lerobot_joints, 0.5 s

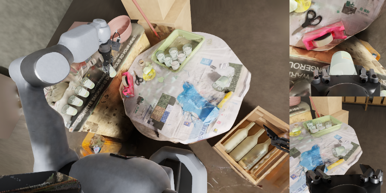R joints -130 50 108 121 51 -36 -54, 299 -458 307, 76 29 -58, 35 -94 0, 90. L joints 117 89 -27 -57 -68 5 74, 576 348 293, -16 41 -90, -99 -4 16, 64. Camera 151 -217 868, 36 40 -84, 17 -91 -37
{"right_j1.pos": -130.2, "right_j2.pos": 50.4, "right_j3.pos": 108.1, "right_j4.pos": 121.2, "right_j5.pos": 50.6, "right_j6.pos": -35.8, "right_j7.pos": -54.0, "right_grip.pos": 100, "left_j1.pos": 117.3, "left_j2.pos": 88.9, "left_j3.pos": -26.6, "left_j4.pos": -57.5, "left_j5.pos": -67.6, "left_j6.pos": 5.3, "left_j7.pos": 74.4, "left_grip.pos": 71}

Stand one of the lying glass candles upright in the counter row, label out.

{"right_j1.pos": -130.2, "right_j2.pos": 50.4, "right_j3.pos": 108.1, "right_j4.pos": 121.2, "right_j5.pos": 50.6, "right_j6.pos": -35.8, "right_j7.pos": -54.0, "right_grip.pos": 100, "left_j1.pos": 133.3, "left_j2.pos": 80.9, "left_j3.pos": -8.3, "left_j4.pos": -33.7, "left_j5.pos": -80.5, "left_j6.pos": 4.7, "left_j7.pos": 77.8, "left_grip.pos": 52}
